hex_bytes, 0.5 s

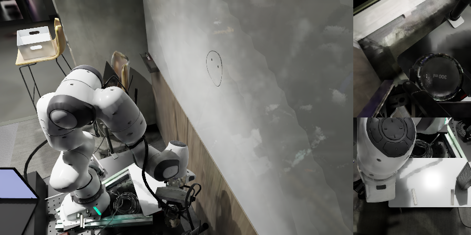R -18 1007 473, -7 91 -41, -98 1 20, 62. Camera 1107, 0 67 74, 100 0 0

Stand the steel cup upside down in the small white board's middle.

5C69EC67269B81CAACC22
